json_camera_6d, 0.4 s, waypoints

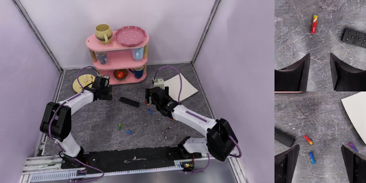R 112 29 925, -7 -42 91, 100 -9 3, 85. L -201 38 1010, 16 -2 99, 99 2 -16, 37. Camera 925, -1 -57 -82
{"right": {"position": [0.112, 0.029, 0.925], "rotation": [-0.067, -0.904, -0.422, 0.995, -0.090, 0.034], "gripper": 0.085}, "left": {"position": [-0.201, 0.038, 1.010], "rotation": [0.012, -1.000, -0.022, 0.988, 0.015, -0.156], "gripper": 0.037}}

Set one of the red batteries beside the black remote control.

{"right": {"position": [0.112, 0.029, 0.925], "rotation": [-0.067, -0.904, -0.422, 0.995, -0.089, 0.034], "gripper": 0.085}, "left": {"position": [-0.198, 0.001, 1.073], "rotation": [0.204, -0.974, -0.095, 0.964, 0.216, -0.152], "gripper": 0.025}}
